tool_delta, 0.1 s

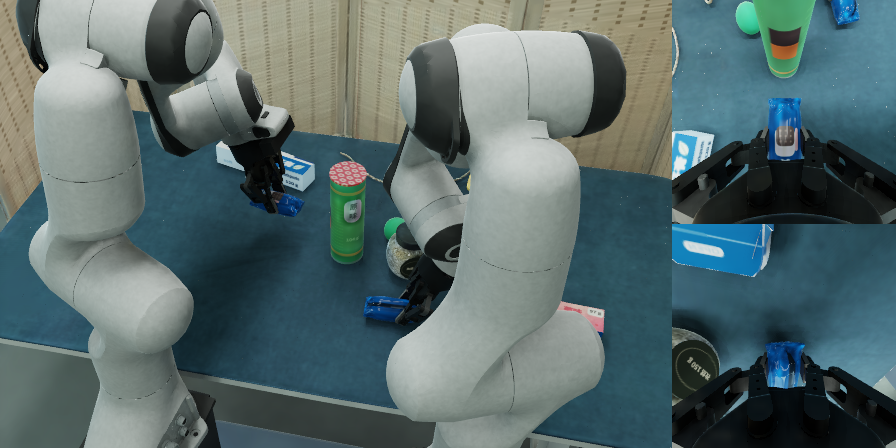R 124 1012 845, -42 90 5, -13 0 -99, 36. L -118 942 1062, 32 94 -12, -33 0 -94, 36. Camera 1041, 0 69 72, 100 0 0

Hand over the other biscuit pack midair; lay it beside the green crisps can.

R500499500500500500499 L472442481498500506501
